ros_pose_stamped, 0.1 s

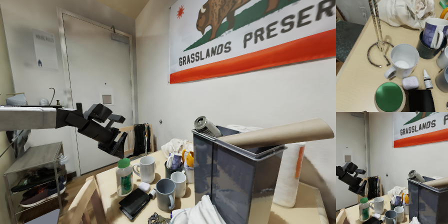R 426 138 217, 70 22 -67, 30 -95 -1, 73. Camera 320 -370 474, 62 77 -12, 78 -63 0
pose: {position: {x: 0.4259, y: 0.1382, z: 0.2172}, orientation: {x: -0.905, y: -0.137, z: -0.398, w: 0.064}}
gripper: {position: 0.0730}

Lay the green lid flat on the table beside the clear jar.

pose: {position: {x: 0.4277, y: 0.1416, z: 0.2028}, orientation: {x: -0.910, y: -0.147, z: -0.383, w: 0.062}}
